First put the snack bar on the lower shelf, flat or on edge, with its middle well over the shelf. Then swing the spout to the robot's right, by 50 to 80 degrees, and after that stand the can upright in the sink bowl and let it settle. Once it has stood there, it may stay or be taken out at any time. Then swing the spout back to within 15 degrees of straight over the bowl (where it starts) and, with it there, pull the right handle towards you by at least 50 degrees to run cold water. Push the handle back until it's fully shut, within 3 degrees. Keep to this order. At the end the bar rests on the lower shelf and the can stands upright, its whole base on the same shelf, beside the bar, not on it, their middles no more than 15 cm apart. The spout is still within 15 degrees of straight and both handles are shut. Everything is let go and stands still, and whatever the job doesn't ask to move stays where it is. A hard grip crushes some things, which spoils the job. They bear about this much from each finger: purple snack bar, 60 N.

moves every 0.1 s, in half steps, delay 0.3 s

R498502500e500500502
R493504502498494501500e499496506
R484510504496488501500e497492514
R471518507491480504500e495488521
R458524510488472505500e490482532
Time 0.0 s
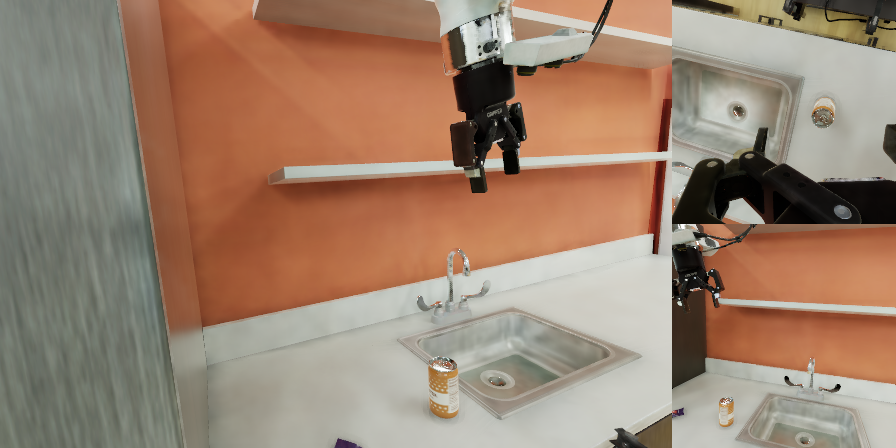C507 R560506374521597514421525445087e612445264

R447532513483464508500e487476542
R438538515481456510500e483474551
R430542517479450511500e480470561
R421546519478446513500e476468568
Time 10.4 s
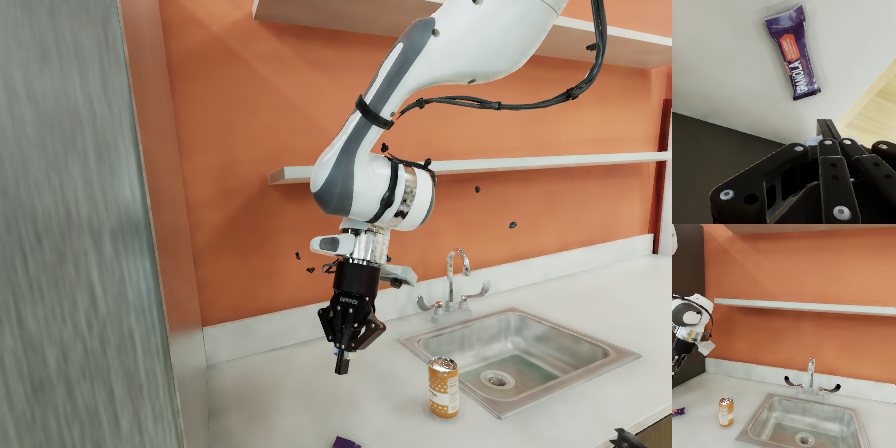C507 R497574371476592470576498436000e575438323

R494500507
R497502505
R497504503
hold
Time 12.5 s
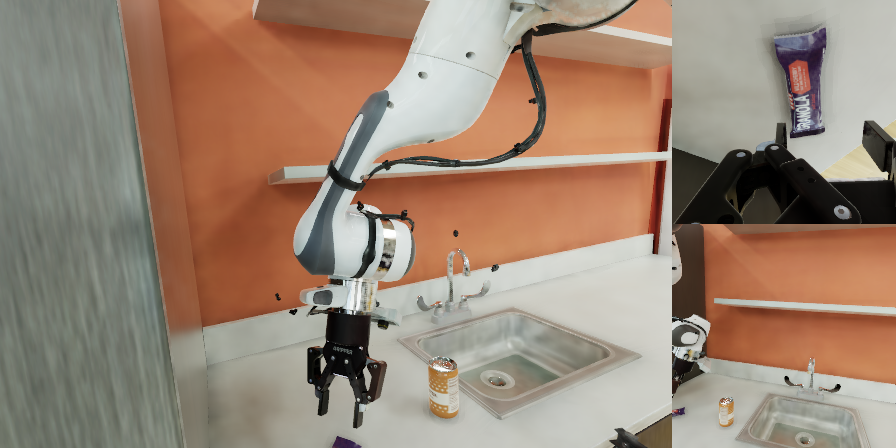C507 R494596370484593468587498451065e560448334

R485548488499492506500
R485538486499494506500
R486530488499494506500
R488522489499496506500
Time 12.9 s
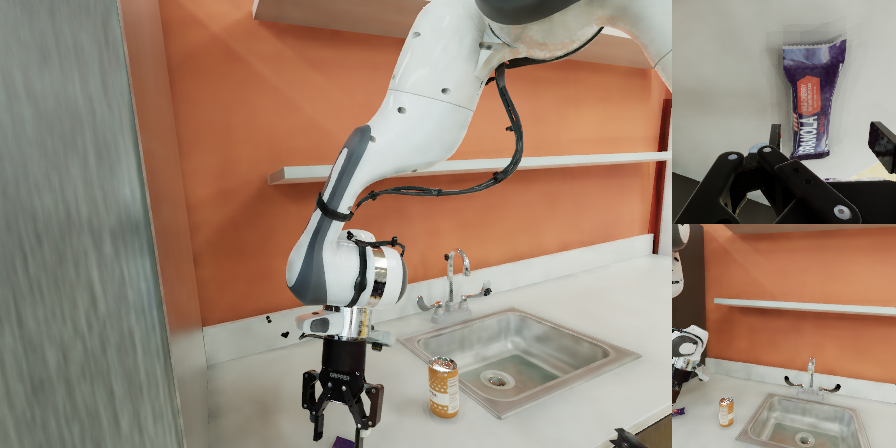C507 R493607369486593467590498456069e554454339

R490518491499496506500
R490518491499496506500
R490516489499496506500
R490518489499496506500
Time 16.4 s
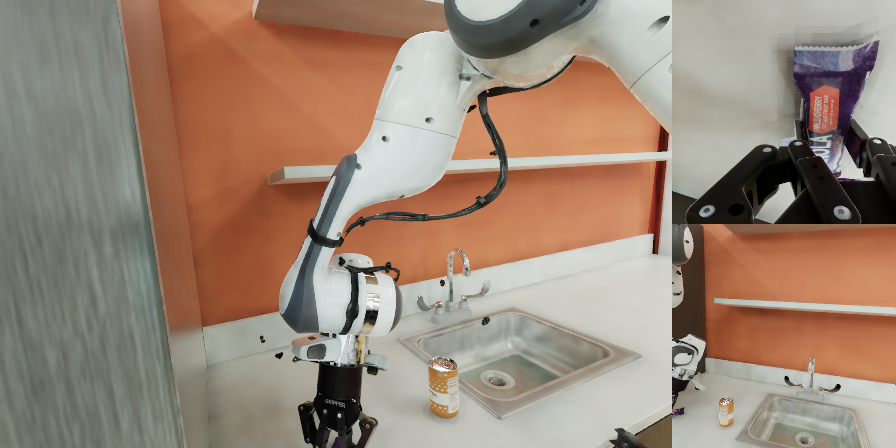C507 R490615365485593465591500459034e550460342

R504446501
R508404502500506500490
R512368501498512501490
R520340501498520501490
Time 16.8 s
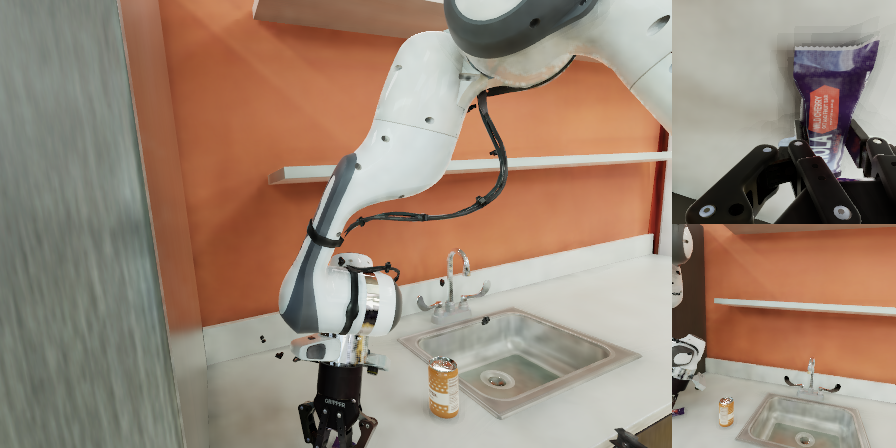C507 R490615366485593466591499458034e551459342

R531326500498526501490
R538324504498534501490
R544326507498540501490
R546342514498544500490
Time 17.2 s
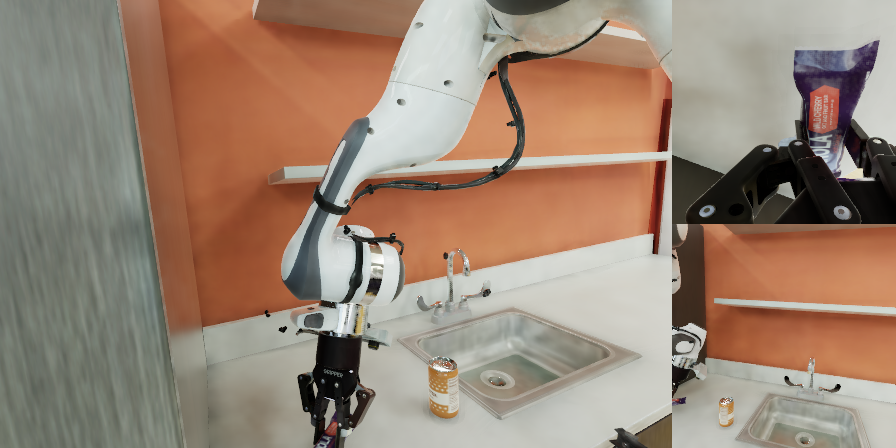C507 R490600368482593468587500451034e557451336

R544356522498546500490
R542372527498548500490
R541384533498548501490
R542390538498550501490
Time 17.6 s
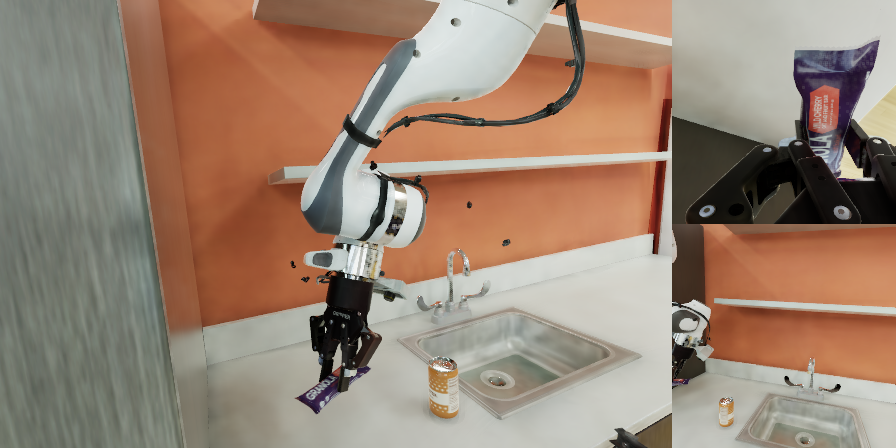C507 R494577372475593473574501433034e571440325

R541392540498550501490
R541392540498550501490
R541392540498550500490
R541392542498550500490
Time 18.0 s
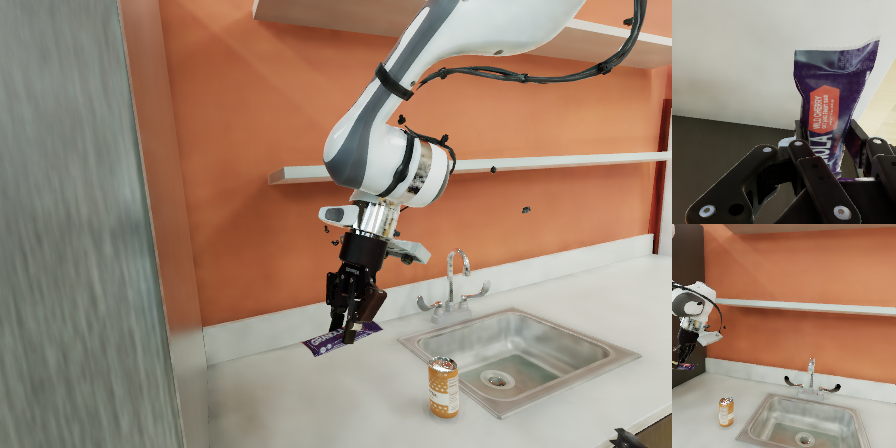C507 R498561379468593481554501416034e583435316

R541392542498550500490
R540392543498550500490
R539392543498550500490
R536392546498550500490
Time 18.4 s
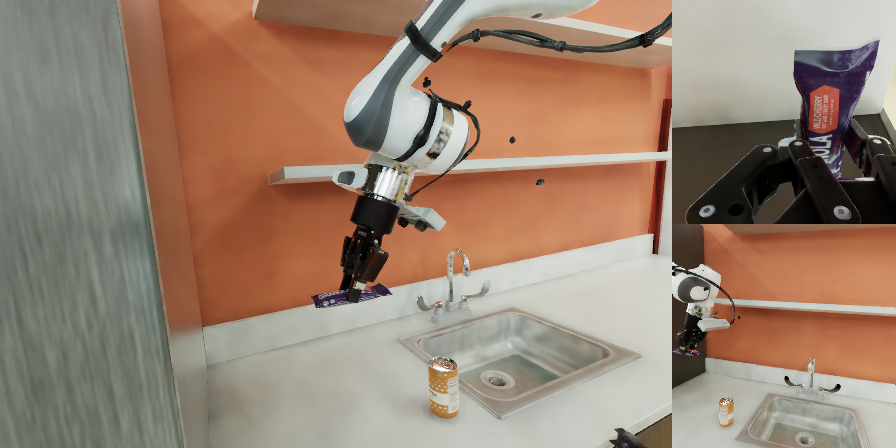C507 R502546387463592490528501404034e591434309

R533392548498550500490
R533392548498550500490
R533392550499550498490
R533394550499550498490
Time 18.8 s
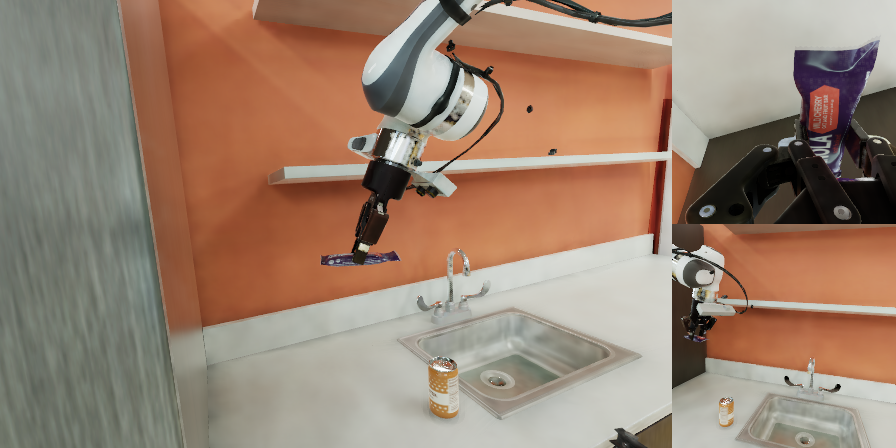C507 R507532394461592500501501400034e598433302

R533394550499550498490
R534396552499550498490
R534396552499550496490
R534396552499550496490
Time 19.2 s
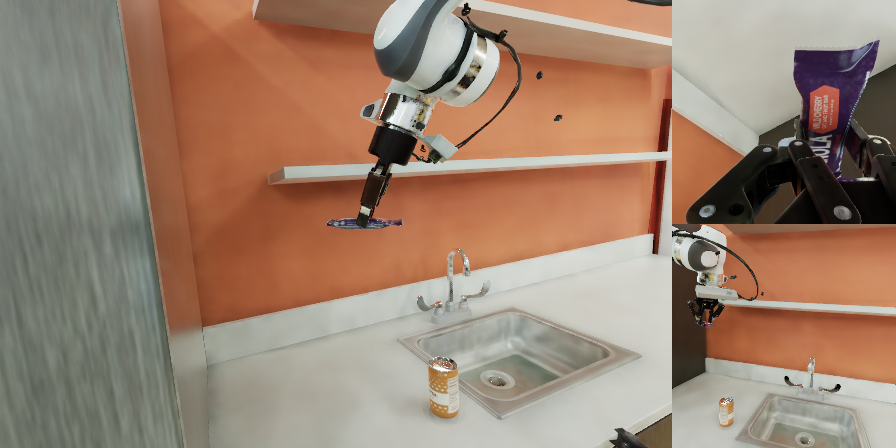C507 R511517401461592510474500403034e600433297

R534396552499552496490
R534396554499552496490
R534396554497552495490
R533398558497552497490
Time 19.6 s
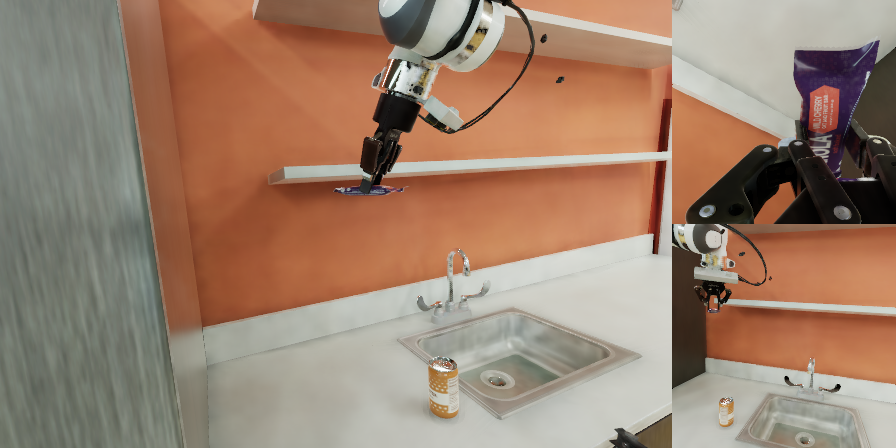C507 R515502409465591520449500414034e600434294

R531398564497552497490
R525406589497550495490
R517412612497548495490
R506438621495538495490
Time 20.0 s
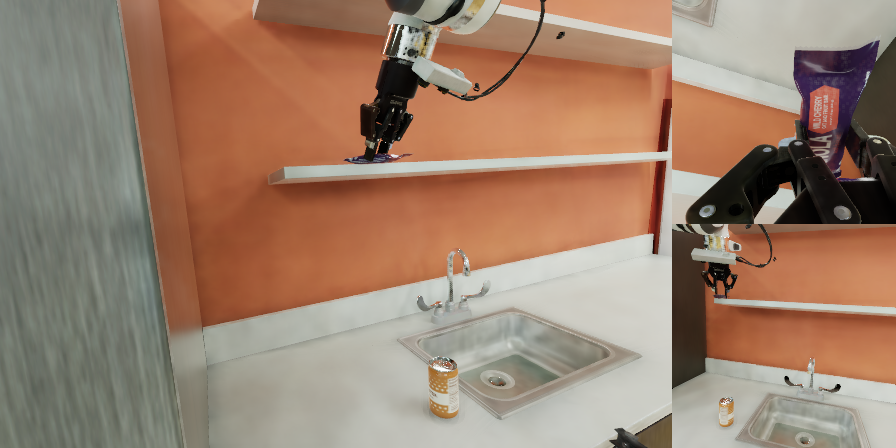C507 R520487416471591529428499431034e598434293

R497460625495526497490
R491474624495520497490
R493484593495512495490
R489490590495508495490
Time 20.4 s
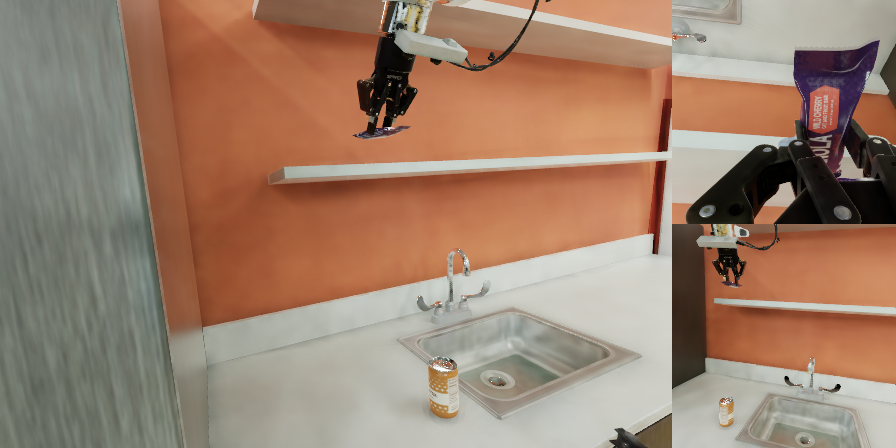C507 R523475428478591536414499449034e594433300

R489492590497504495490
R489492600
R494494581
R492498587
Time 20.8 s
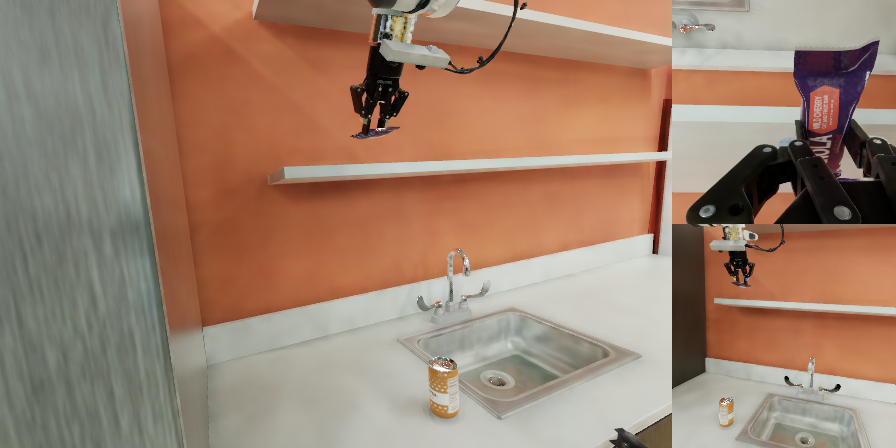C507 R521474442481591536411499455034e589434313

R491500591
R490498603
R493498583
R494512587
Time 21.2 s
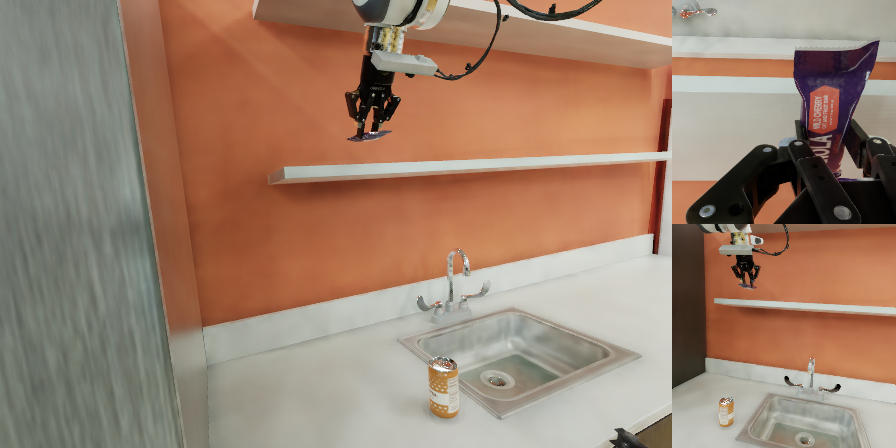C507 R519474453481591537410499456034e585437324

R495520583
R497522582
R501530566
R504532550
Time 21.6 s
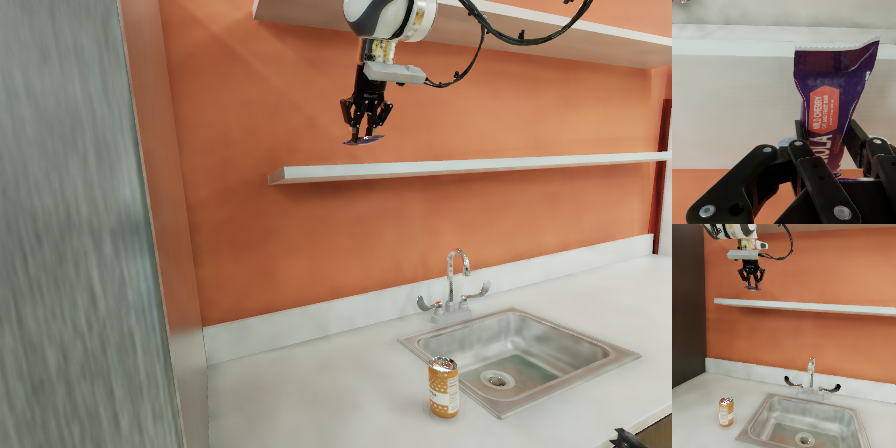C507 R516475464482591537410499457034e581441335

R508530535
R508524527
R509512521
R510508519
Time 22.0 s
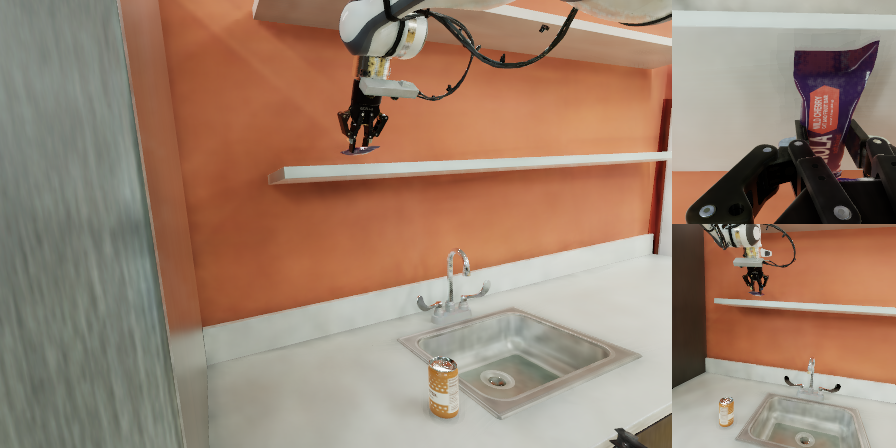C507 R515481472482592535410499457034e579446343

R510510517
R510514517
R513518516
R513522516
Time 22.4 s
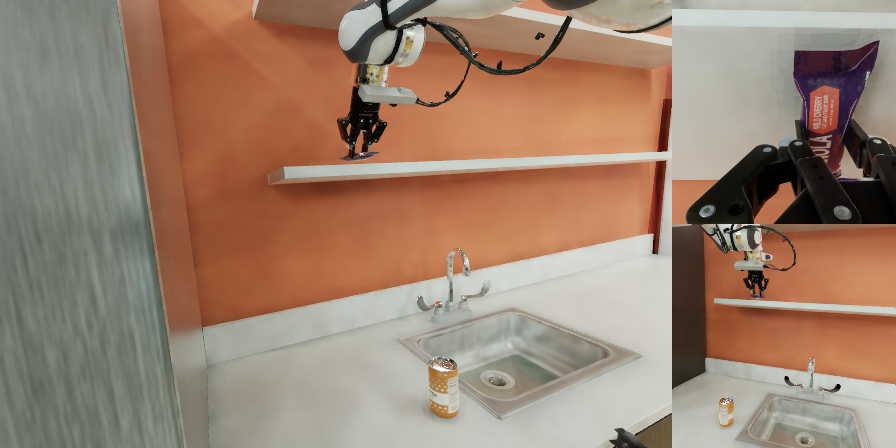C507 R514484473482592535410499457034e578447344

R514516512
R514510510
R514504510
R514502510
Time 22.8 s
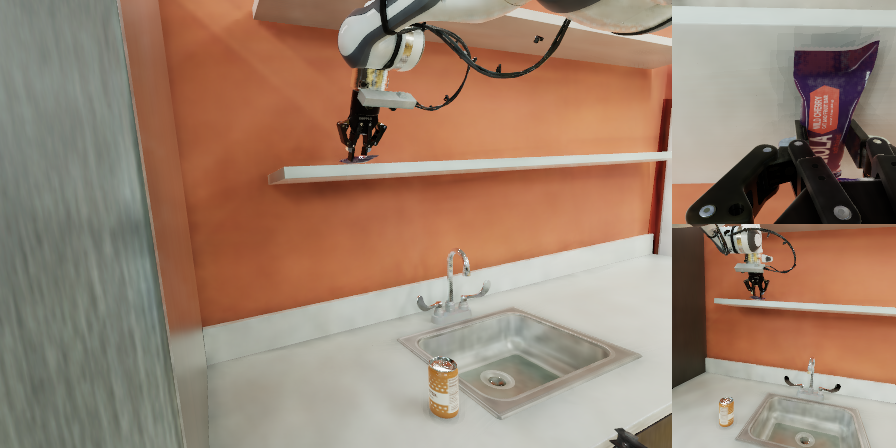C507 R514486474482592535410499457034e578447345

R514502508
R513502507
R509502506
R505502503
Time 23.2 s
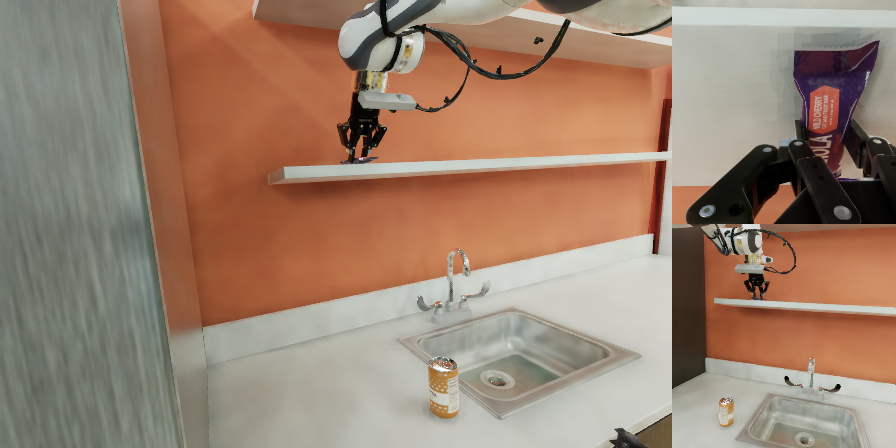C507 R514487475482592535410499457034e578447345

hold
hold
hold
hold
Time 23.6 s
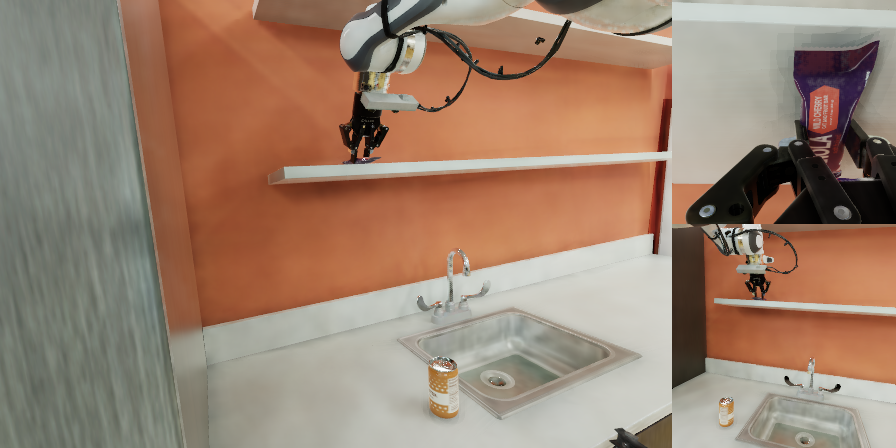C507 R516487475483592535410500456034e578447345

hold
R498500500498500501540
R498500500498500501540
R498500500498500501540
R498498500500500502540
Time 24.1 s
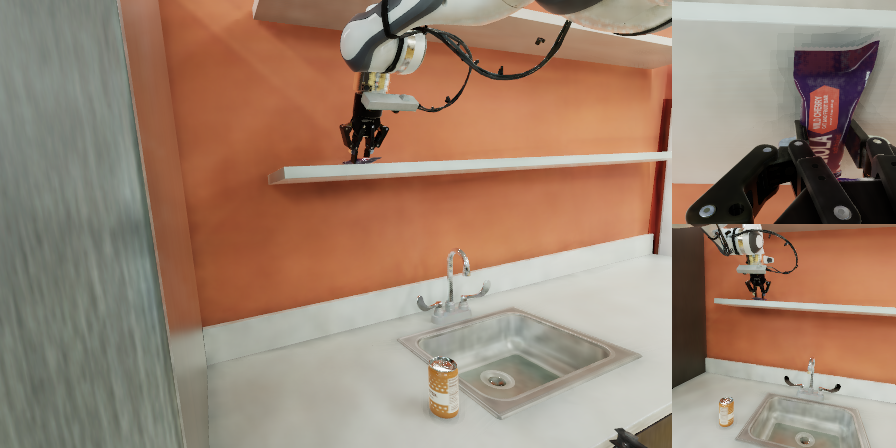C507 R516487475483592535410500456034e578447345

R498498500500500502536
R498498500500500500528
R498498500500500500519
R498498500500500500511
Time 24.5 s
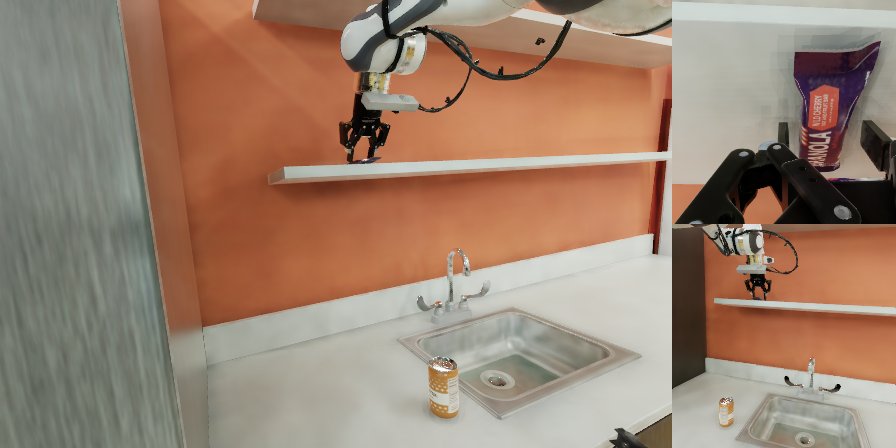C507 R516487475483592535410500456063e578447345

hold
hold
hold
hold
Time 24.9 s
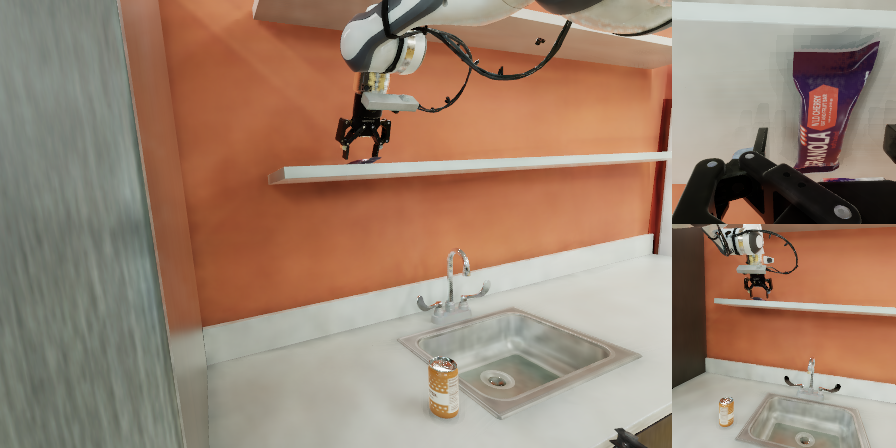C507 R516487475483592535410500456087e578447345

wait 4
R503476488
R507452479
R523432452496504499500
R537420429494506499500
R552438410494510499500
R560458402492514498500
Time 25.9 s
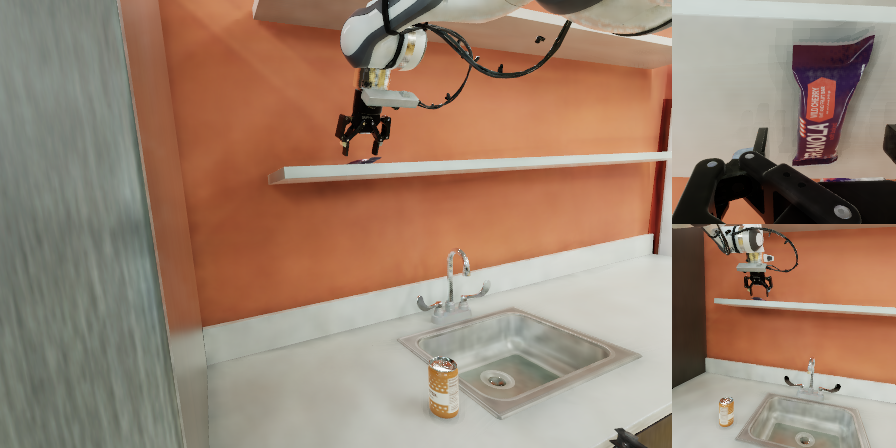C507 R516484475483592536410500456087e579447344

R568484396490516499500
R555502415492514500500
R559514416492514500500
R566522414492516500500
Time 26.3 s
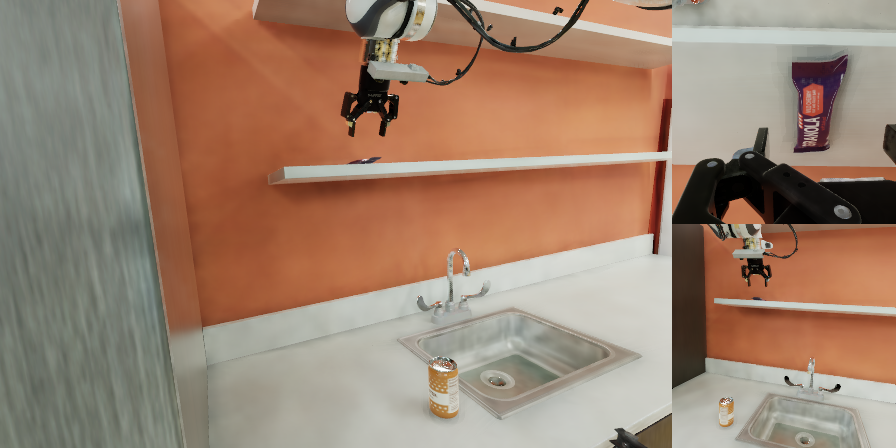C507 R521473466485592535409501458087e581443338

R573524407492518500500
R559520422494516500500
R565530432496514501500
R571546442495514503500
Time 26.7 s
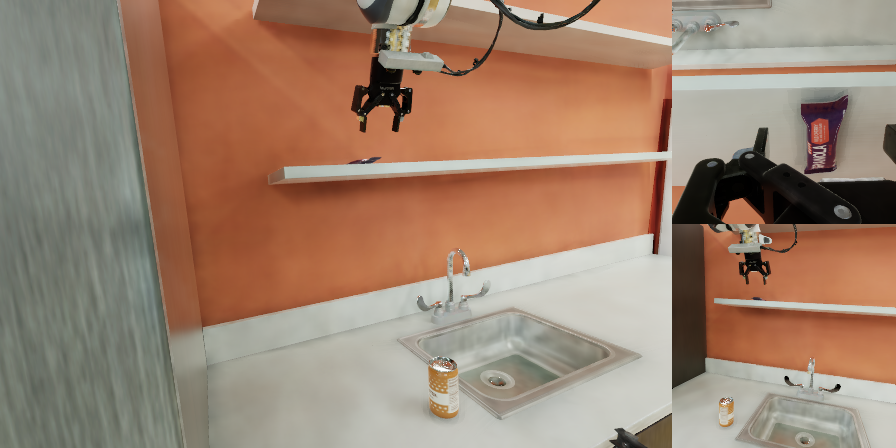C507 R528473457488594532407501463087e585438328

R581560449497516503500
R563548463499512504500
R560554474501510504500
R557562486501508504500
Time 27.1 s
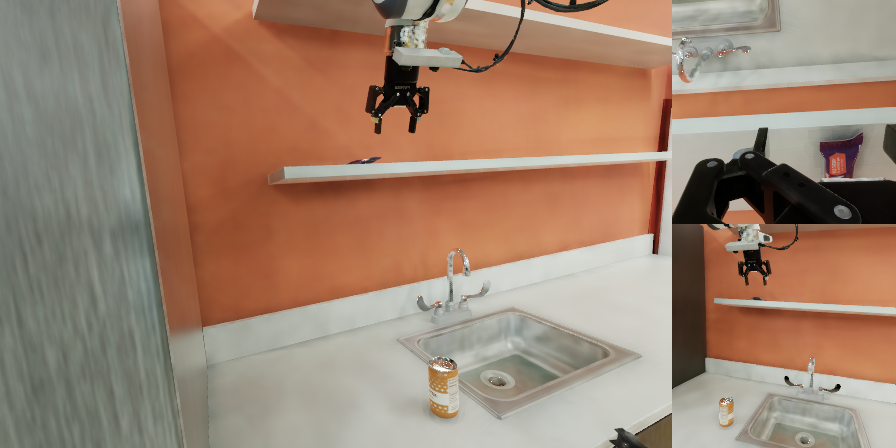C507 R537477449491595530406501467087e588435320

R563574496503508505500
R551560495503506505500
R552560499
R552562499
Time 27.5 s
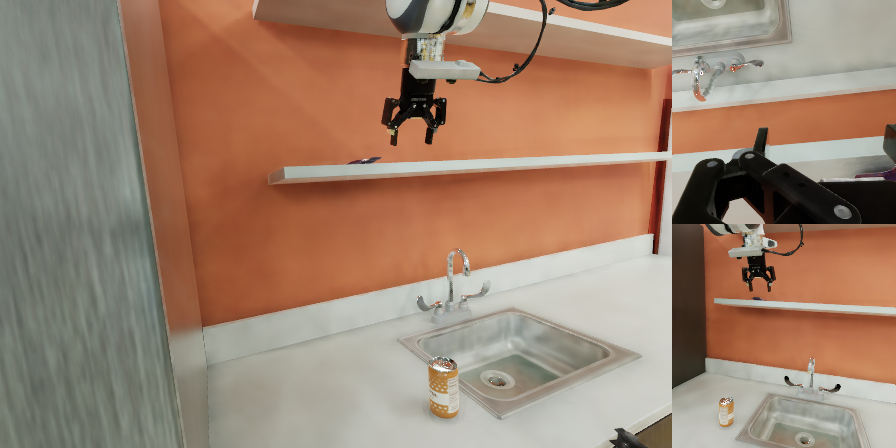C507 R546484448492595530404501472087e591434316

R559568503503502503500
R548554498
R548558500
R548562504503502503500
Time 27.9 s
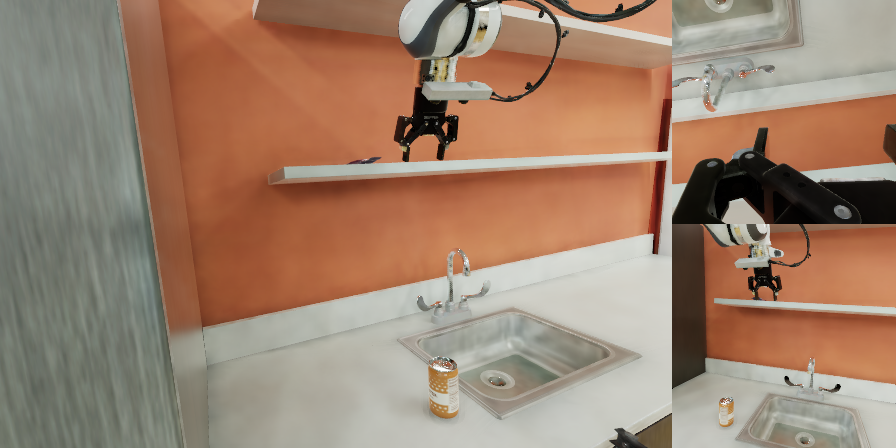C507 R553494450493595530403501474087e592434315

R556570508503504503500
R546558506
R545562510
R546566514505502505500
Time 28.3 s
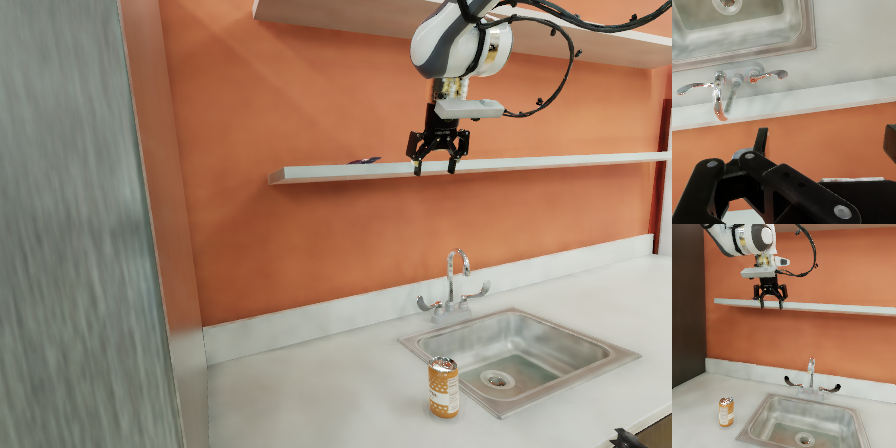C507 R560502452493595531403501475087e593434316

R551574517505502505500
R543560511
R544564513505502503500
R544566515505502503500
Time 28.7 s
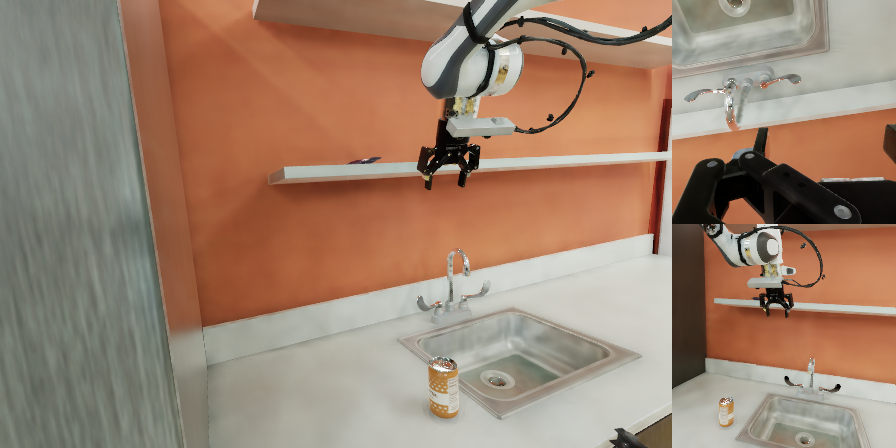C507 R567511455493595532403501477087e593434317

R547576518507502504500
R538562514505500503500
R539566516505500503500
R541568519508500502500
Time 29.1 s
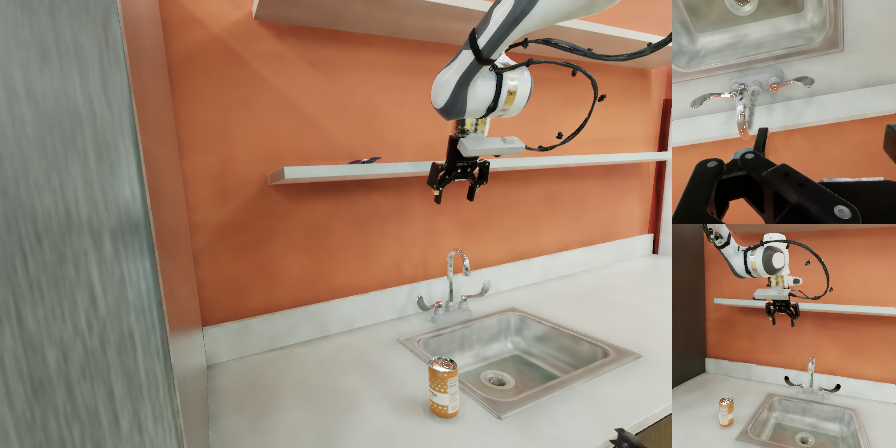C507 R573520458493594533402500478087e594435321

R546576522510502502500
R537562516508502502500
R537566516508500502500
R536568520509500504500
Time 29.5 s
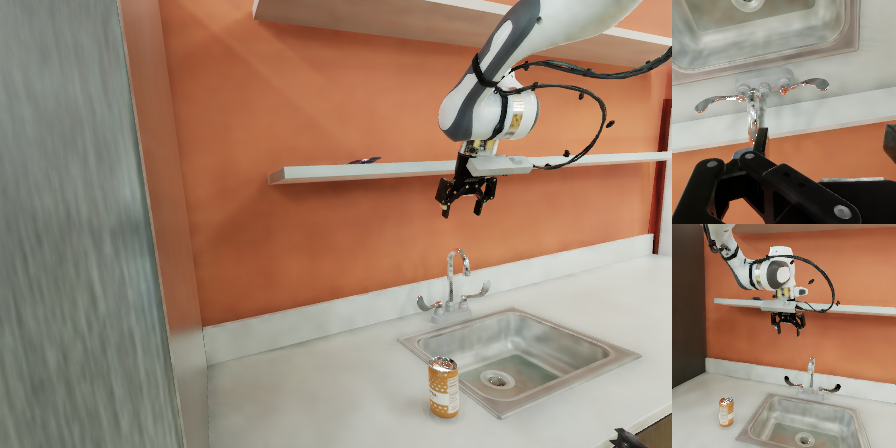C507 R579530461492593536402500479087e594436325

R541578525511500505500
R535564517510500502500
R538568520510500501500
R536570522510500501500
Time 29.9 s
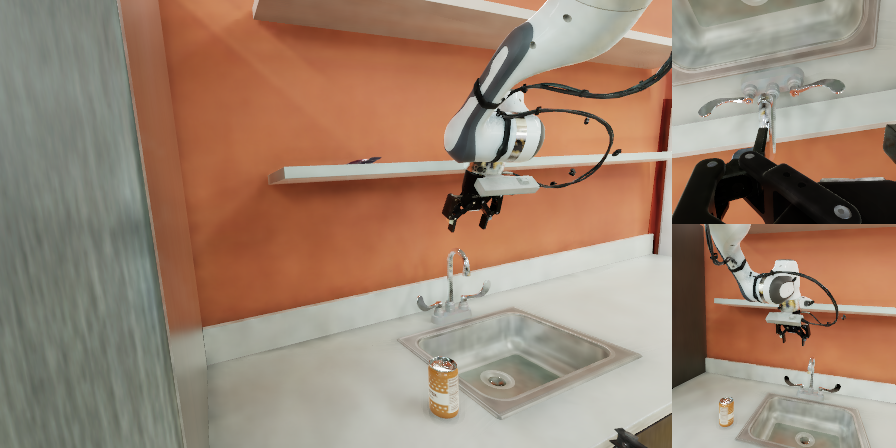C507 R583540465491592539402499479087e593438331

R539576525512500503500
R532560519510500502500
R530564526508502500500
R528564536510502501500
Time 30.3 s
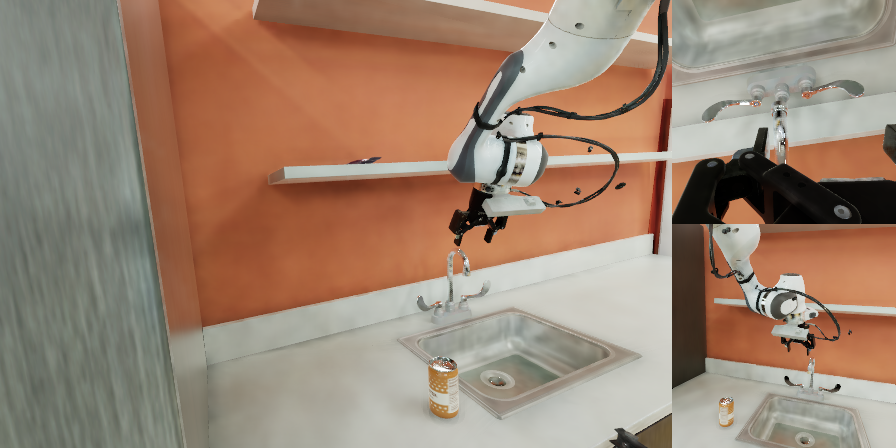C507 R588550469490590543402499479087e593441338

R525566546510500501500
R517566562508500500500
R509562577506500500500
R502546573506500501500
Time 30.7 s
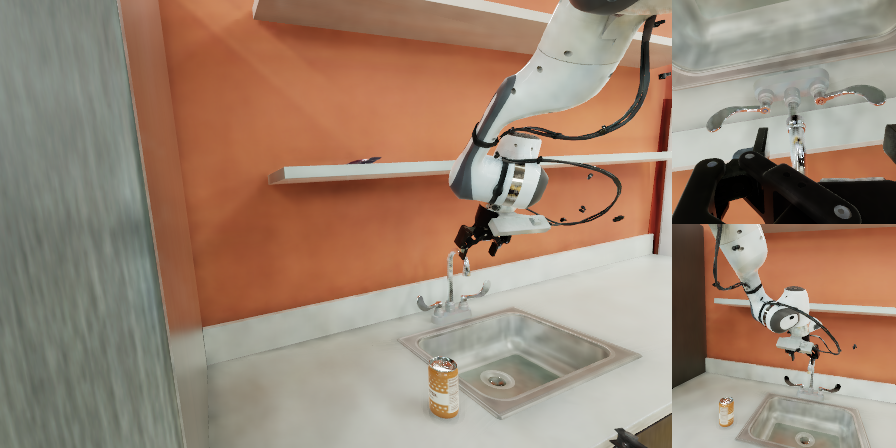C507 R592560472489588546402499479087e594445345

R497538576
R495534575
R505528569
R513526563504500501500
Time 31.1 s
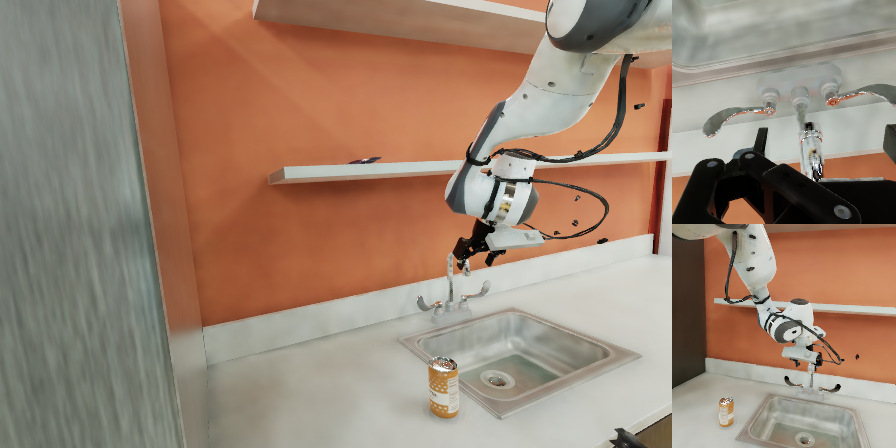C507 R593569481489588547402499478087e594452355

R536518553504494501500
R559510542506488501500
R571504537508482502500
R576500534507480504500
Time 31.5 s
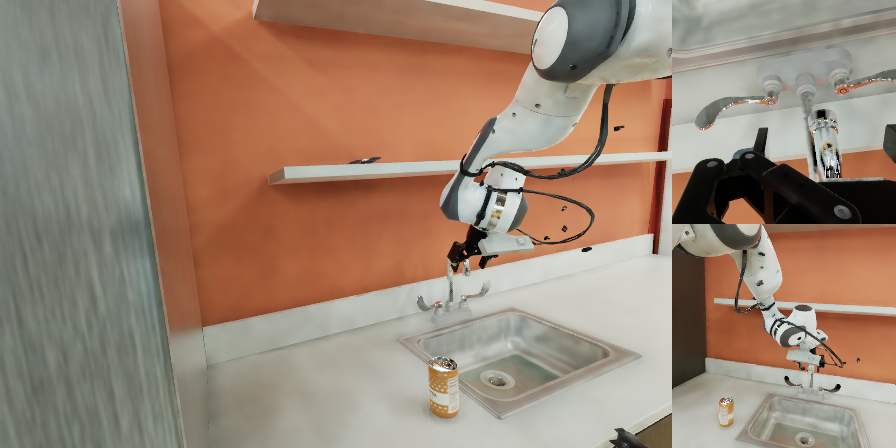C507 R593573490489587549402500478087e595459362

R559498534509476506500
R545498534509474504500
R536498538511474505500
R531500541511474505500
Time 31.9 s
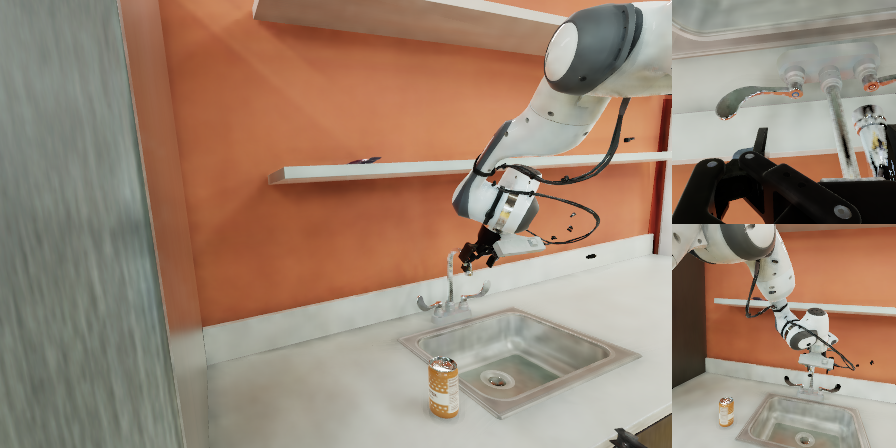C507 R602574495484585550405500470087e602463365

R528500544511474507500
R527500546511474507500
R524500550513474507500
R522500551513474507500
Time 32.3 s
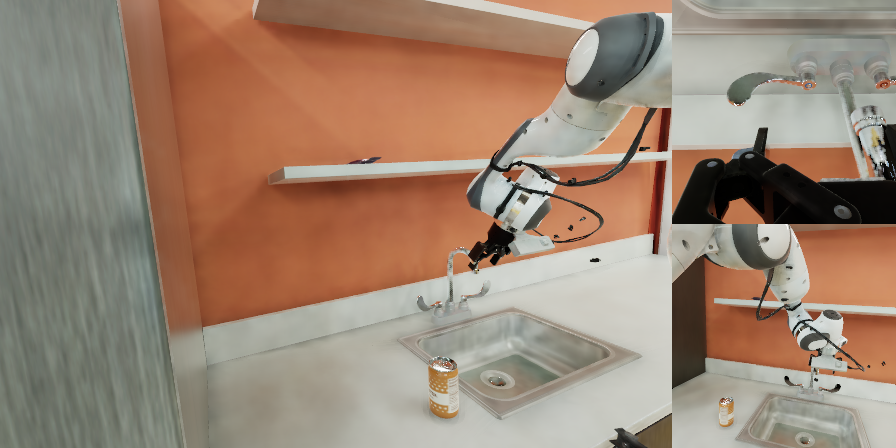C507 R607573499476583551410500457087e611467366

R514500541511482507500
R510500540509484504500
R507500537507484504500
R506500534507484504500
